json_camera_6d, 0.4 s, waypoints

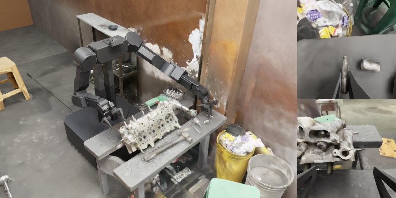R -200 154 1727, 62 70 -35, -75 39 -53, 99. L 436 111 1924, 35 93 11, -77 35 -52, 12. Camera 1219, 0 -83 -56
{"right": {"position": [-0.200, 0.154, 1.727], "rotation": [0.237, -0.595, -0.768, -0.751, 0.389, -0.533], "gripper": 0.099}, "left": {"position": [0.436, 0.111, 1.924], "rotation": [0.528, -0.095, -0.844, -0.775, 0.354, -0.524], "gripper": 0.012}}

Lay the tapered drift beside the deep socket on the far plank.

{"right": {"position": [-0.200, 0.154, 1.727], "rotation": [0.237, -0.595, -0.768, -0.751, 0.389, -0.533], "gripper": 0.099}, "left": {"position": [0.433, 0.129, 1.928], "rotation": [0.533, -0.076, -0.843, -0.775, 0.356, -0.522], "gripper": 0.000}}
